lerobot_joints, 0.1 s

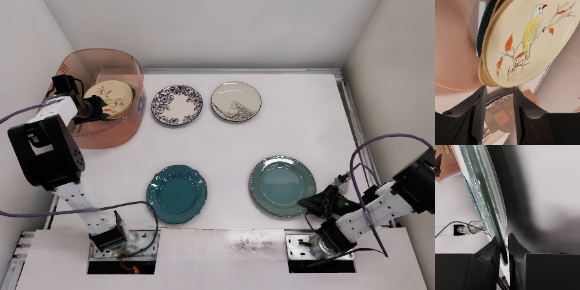R joints -57 109 24 -44 -58 -40, 134 -277 24, 50 74 -44, -30 -32 -90, 8. L joints 20 111 79 -26 5 -84, 462 444 99, 51 13 -85, 82 21 53, 29. Camera -109 11 854, 49 0 -87, 0 -100 0
{"right_j1.pos": -56.8, "right_j2.pos": 108.7, "right_j3.pos": 23.7, "right_j4.pos": -44.1, "right_j5.pos": -57.6, "right_j6.pos": -40.3, "right_grip.pos": 9, "left_j1.pos": 20.3, "left_j2.pos": 110.7, "left_j3.pos": 78.8, "left_j4.pos": -26.0, "left_j5.pos": 5.3, "left_j6.pos": -84.0, "left_grip.pos": 34}

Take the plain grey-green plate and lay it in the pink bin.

{"right_j1.pos": -56.8, "right_j2.pos": 103.0, "right_j3.pos": 24.8, "right_j4.pos": -49.9, "right_j5.pos": -59.2, "right_j6.pos": -41.6, "right_grip.pos": 0, "left_j1.pos": 21.7, "left_j2.pos": 103.8, "left_j3.pos": 79.5, "left_j4.pos": -33.6, "left_j5.pos": 8.7, "left_j6.pos": -77.7, "left_grip.pos": 35}
